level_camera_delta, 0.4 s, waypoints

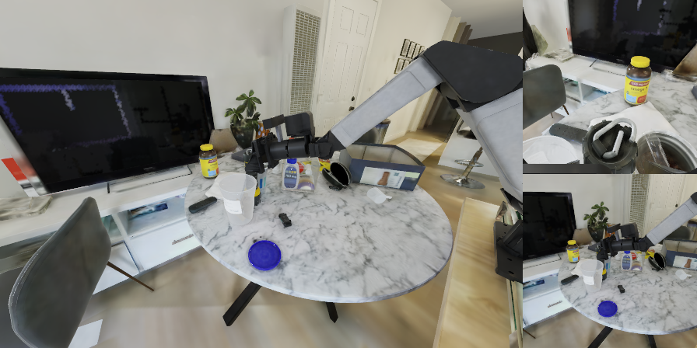R -27 236 526, -85 25 46, 48 0 88, 73. Camera 394, 0 46 89, 100 0 0

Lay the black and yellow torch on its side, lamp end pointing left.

R482501510501500502458
